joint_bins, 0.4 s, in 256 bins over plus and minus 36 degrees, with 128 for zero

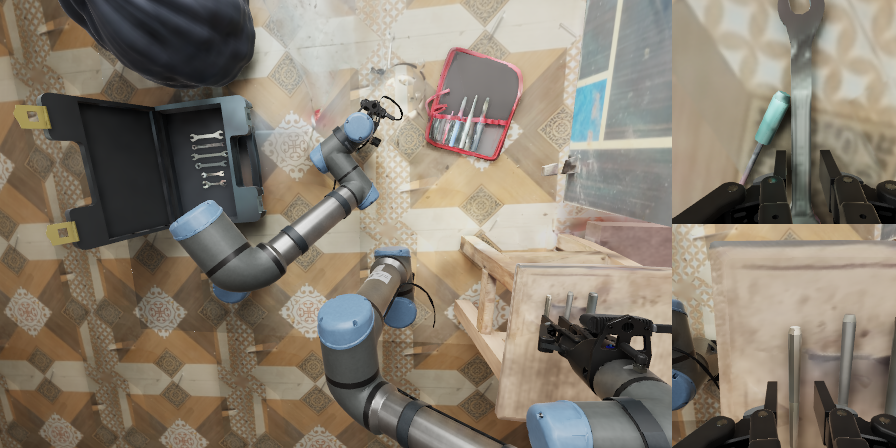R joints 13 -106 68 -52 -90 -84, 193 -534 555, 0 0 -100, 11 -99 0, 26. L joints 44 -55 93 -128 -89 -25, 548 -93 14, 0 0 -100, -37 -93 0, 24. Camera 470 -143 1175, -21 9 -97, 10 -99 -12

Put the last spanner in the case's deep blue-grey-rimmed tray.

128 128 128 128 128 128 75 128 124 127 133 128 128 1
